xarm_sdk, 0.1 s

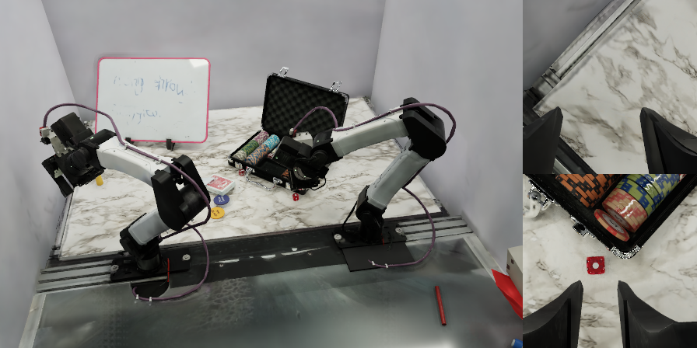R 178 -139 74, 73 -2 -68, 0 -100 3, 27. L 167 478 169, 52 54 -66, 71 -70 -1, 61. Camera -797 143 928, 77 -13 -63, -17 -99 0
right.set_servo_cartesian([178.3, -139.0, 73.7, 177.7, -47.2, 1.7])
right.set_gripper_position(266)
left.set_servo_cartesian([167.2, 478.4, 169.2, -179.4, -48.7, 45.2])
left.set_gripper_position(605)

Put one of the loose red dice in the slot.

right.set_servo_cartesian([185.5, -131.9, 55.8, 178.8, -46.6, 2.3])
right.set_gripper_position(265)
left.set_servo_cartesian([167.0, 478.1, 169.0, -179.4, -48.6, 45.1])
left.set_gripper_position(614)
